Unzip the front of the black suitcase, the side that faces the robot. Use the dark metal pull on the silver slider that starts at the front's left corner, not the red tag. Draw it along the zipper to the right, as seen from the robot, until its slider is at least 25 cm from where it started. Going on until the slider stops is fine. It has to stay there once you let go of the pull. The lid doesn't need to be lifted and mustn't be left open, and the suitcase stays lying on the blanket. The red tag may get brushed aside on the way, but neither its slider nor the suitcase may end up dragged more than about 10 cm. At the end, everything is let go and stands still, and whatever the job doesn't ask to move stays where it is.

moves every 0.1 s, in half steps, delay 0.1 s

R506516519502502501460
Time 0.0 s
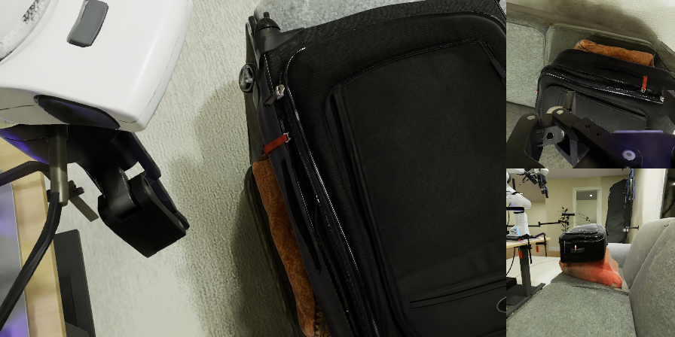C569 R476602286521598498455512589088e343539270

R512534538504504502460
R520550557506506501460
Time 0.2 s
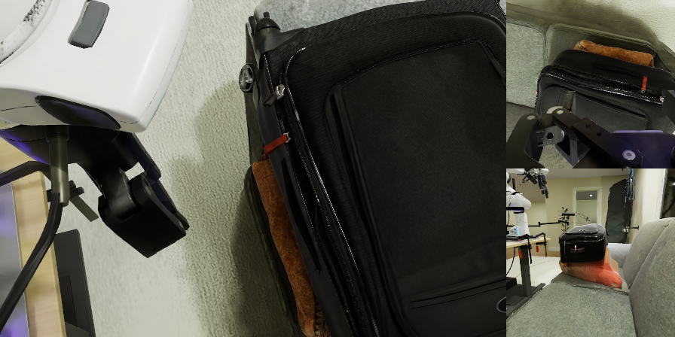C569 R476604287521598497455512589074e343539270

R526562576508508502462
R527566583510508503477
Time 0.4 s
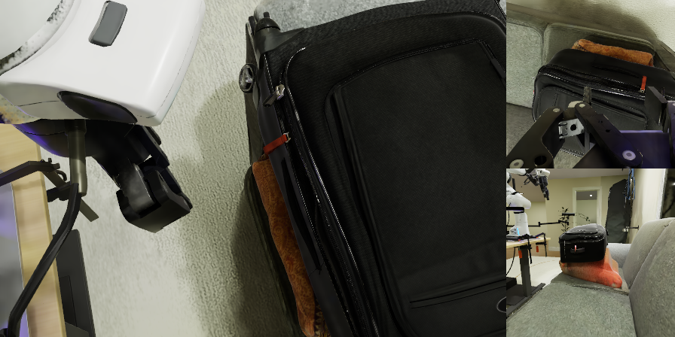C569 R478609292521598498457511589043e347536270

R527566583510510503487
R527566583510510503500
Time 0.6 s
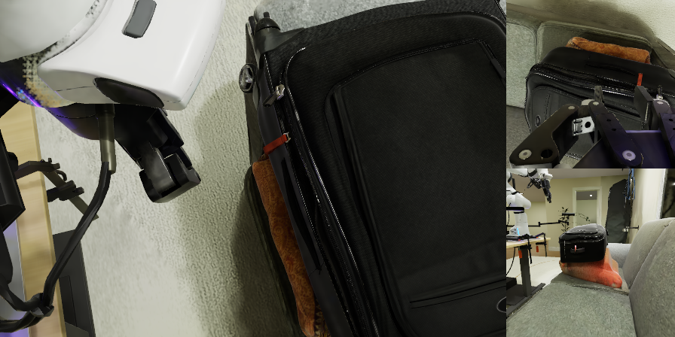C569 R480613297521598499457510590035e350535271

R526564581513510502500
R526564581513510502500
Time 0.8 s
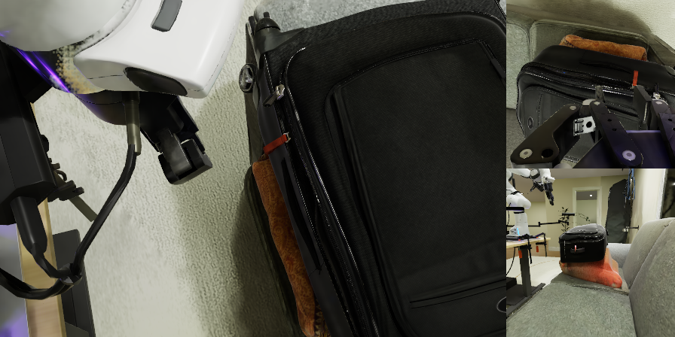C569 R482619303520598501459507591035e355532272

R525564580513510502500
R525564580510510503500
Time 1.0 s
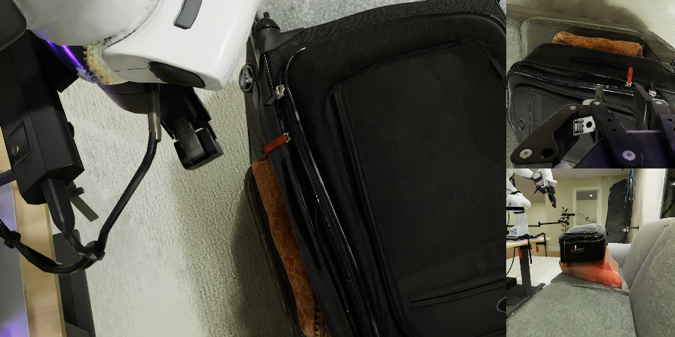C569 R484624308520598503461505592035e360530274

R525566580510510503500
R525566580512512504500
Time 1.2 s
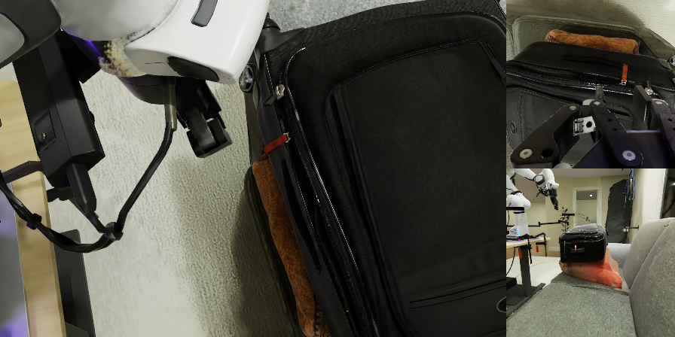C569 R485629313520598504462504592035e365528275

R525566578512512504500
R526568576512512504500
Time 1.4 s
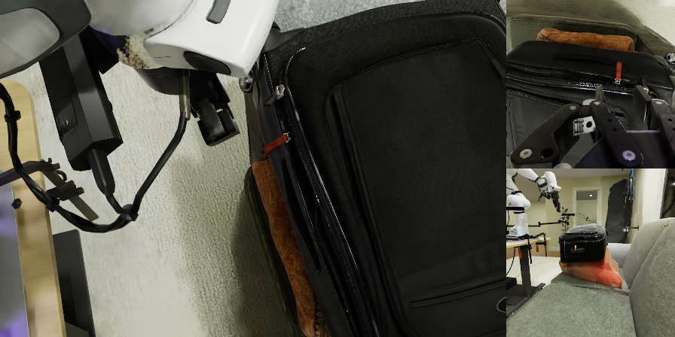C569 R487633317519598505464502593035e370526277

R526568576512510504500
R528566577512510504500
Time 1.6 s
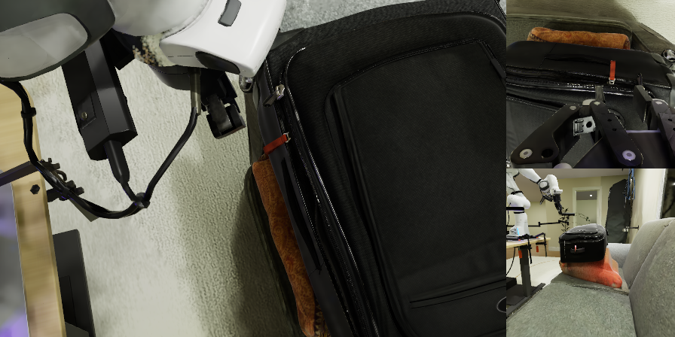C569 R488640323519598507465500594035e377525280

R530568578510510503500
R531566576510512503500
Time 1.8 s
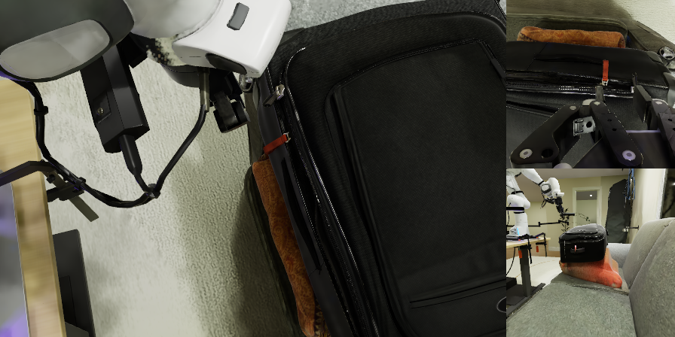C569 R489645327518598509467498594035e383524282

R530564574510512503500
R526548558510510503500
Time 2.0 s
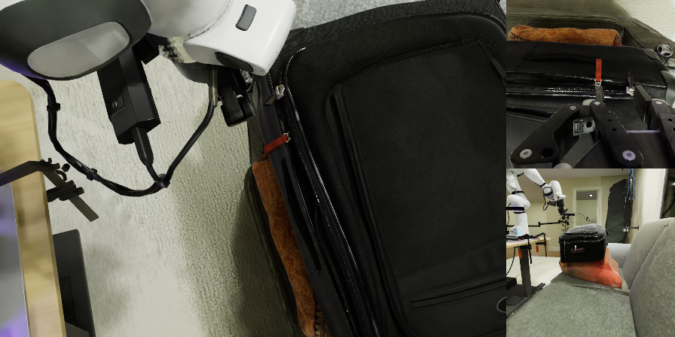C569 R491650332518598510469496595035e390524285

R524540550508508502500
R521534542506506501500
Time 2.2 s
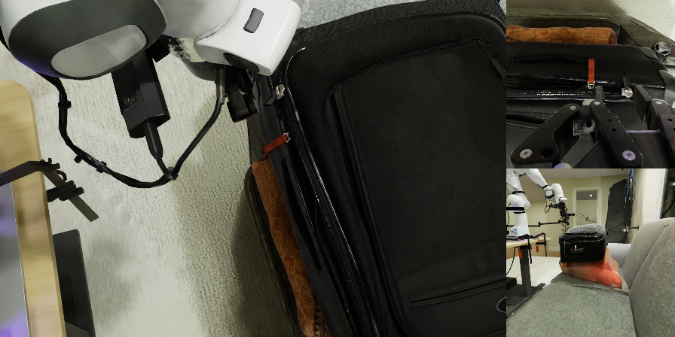C569 R492653334518598510469496595035e393524287

R519528539506506501500
R515526537506506501500
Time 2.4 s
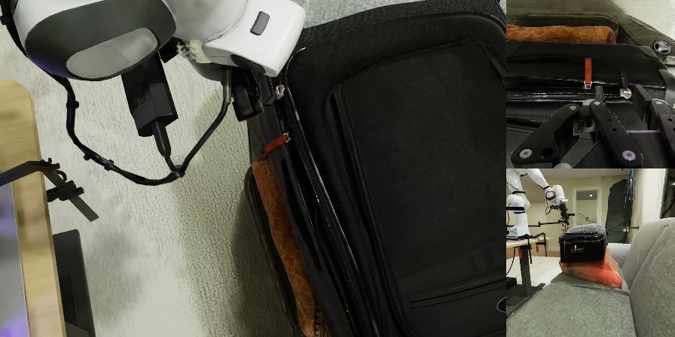C569 R493656335518598511469495595035e397525289

R514520534504506500500
R512514529504506500500
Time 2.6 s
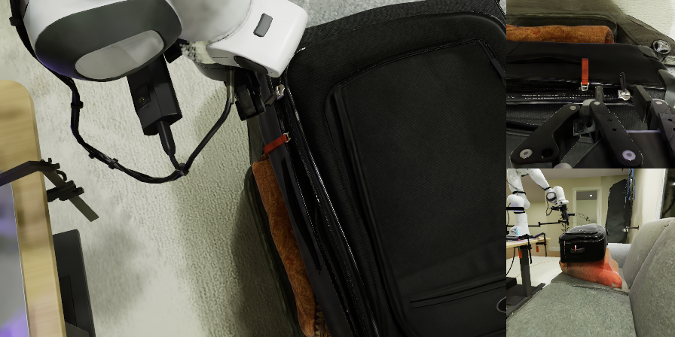C569 R493658337517598511470495595035e400525290

R511512526504506500500
R511512523504504500500
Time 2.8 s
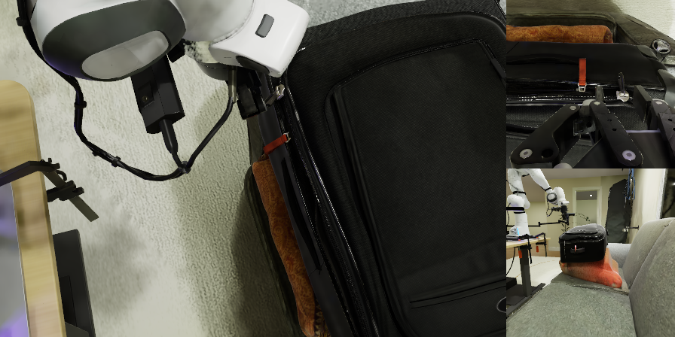C569 R494659338517598511470495595035e401525291

R511512523
R511514523
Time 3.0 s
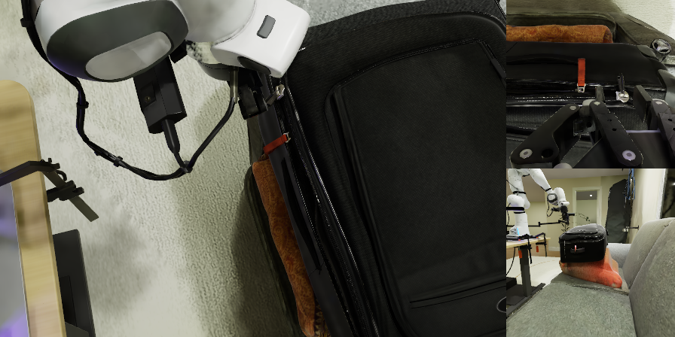C569 R494660338517598511470495595035e402526291

R509512522504504500500
R508506520504504500500
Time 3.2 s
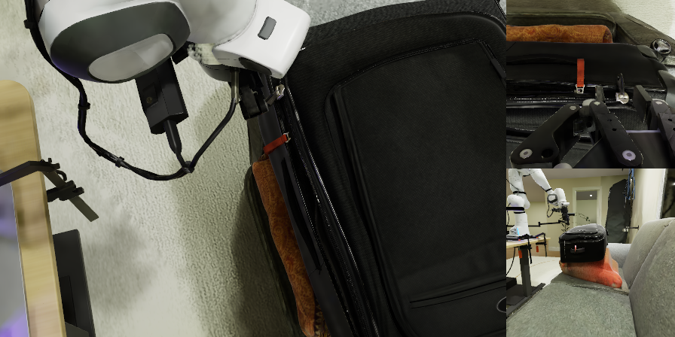C569 R494661338517598511470495595035e403526292

R507502517504506500500
R507498517504506500500
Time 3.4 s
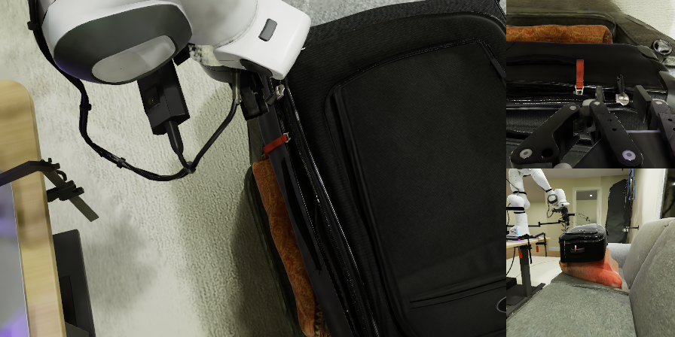C569 R494662339517598511470495595035e404526292

R507496517504506500500
R507496517504504500500
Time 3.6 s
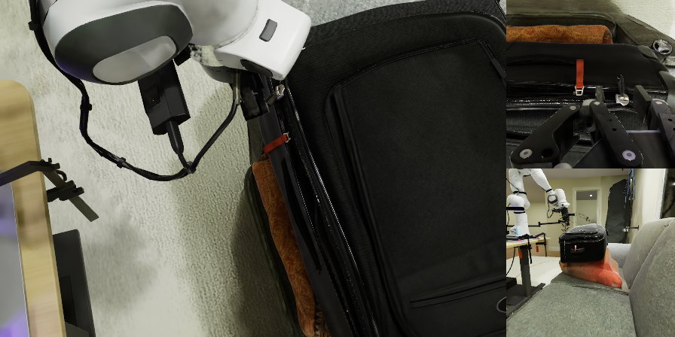C569 R494662339517598512471494595035e404526292

R506496514
R504500509
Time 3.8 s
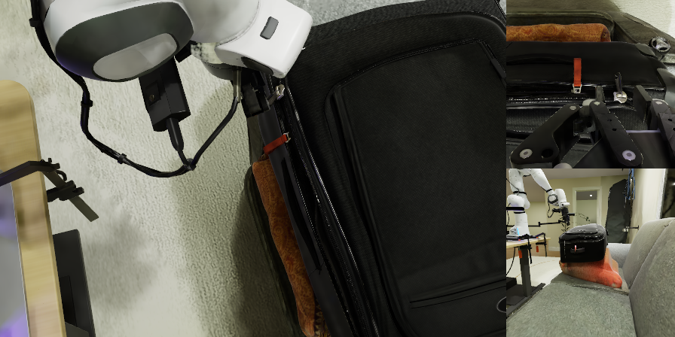C569 R495661340517598512471493596035e404526292

R503500504
hold
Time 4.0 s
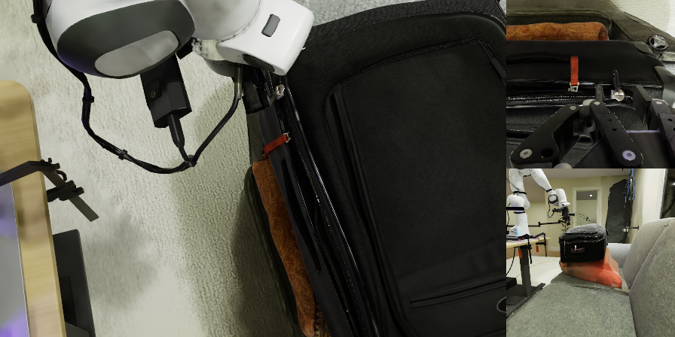C569 R495661341517598513472493596035e404526293

hold
hold
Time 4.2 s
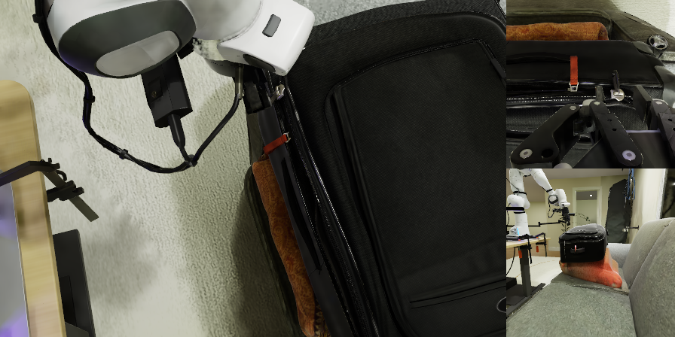C569 R495661341517598513472493596035e405526293

hold
R499522506
R500546513
R502570519
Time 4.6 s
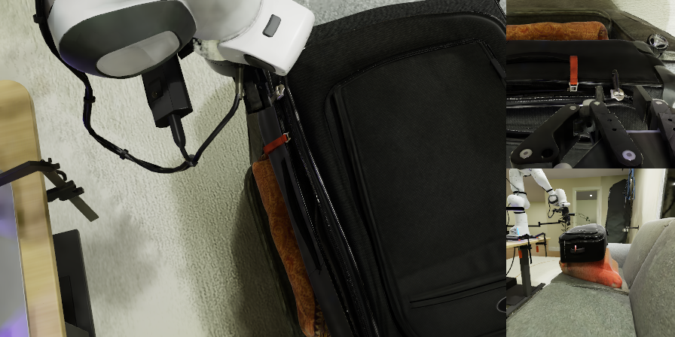C569 R495663341518598513472493596035e406527294

R503580520
R506578519
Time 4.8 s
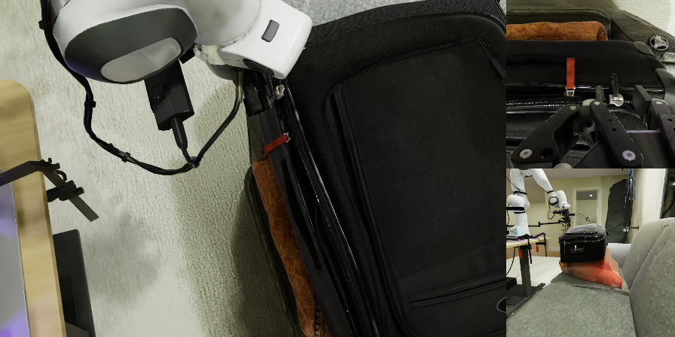C569 R495668343518598513471493595035e410528296

R508556515
R509544513
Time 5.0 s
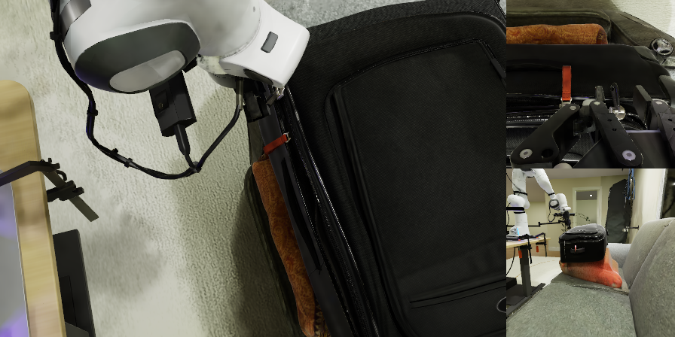C569 R495674344517598513471493596035e415530298

R508532511
R507526508
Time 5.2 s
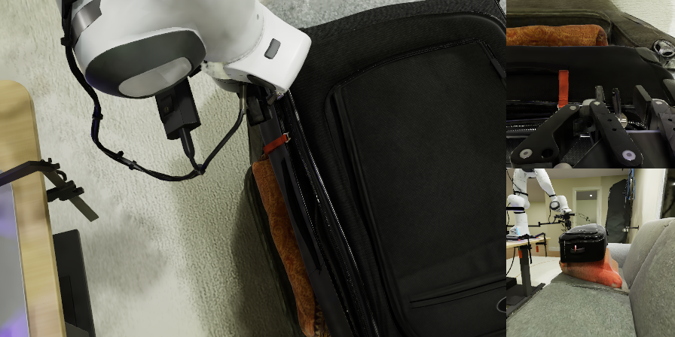C569 R496677345517598513471493596035e419532300

R505524507
R504522506
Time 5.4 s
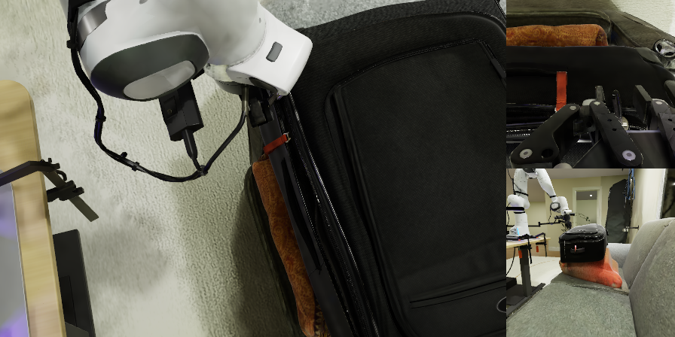C569 R496679345517598513471493596035e420533301

R502516505
R503516504
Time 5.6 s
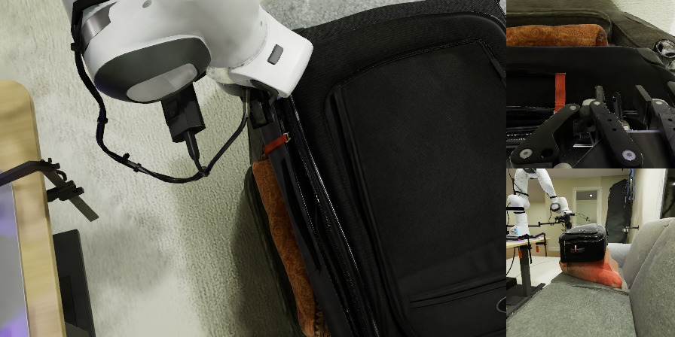C569 R497680345517598513472493596035e422533302

R503516504
R503516504
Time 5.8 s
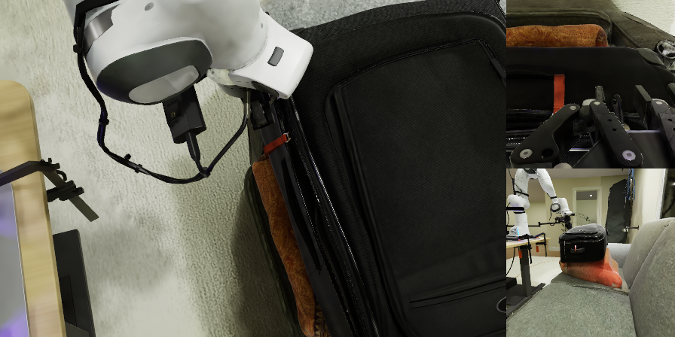C569 R497681345517598513472492596035e423534302

R503514504
R501508503
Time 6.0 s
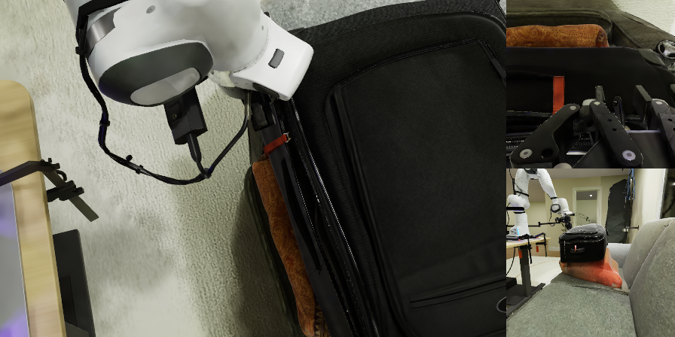C569 R497682346517598513472493596035e423534303

R501504503
hold
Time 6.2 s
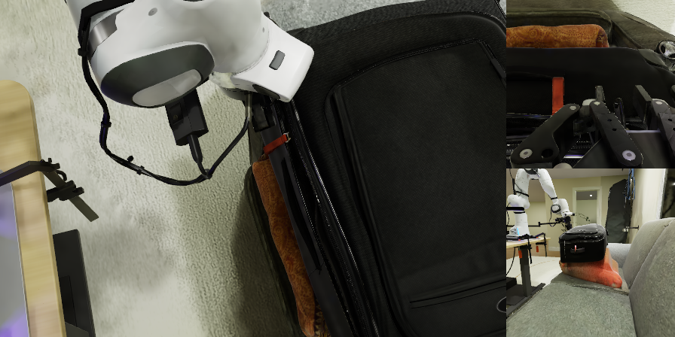C569 R497683346517598513472492596035e424535303

hold
hold
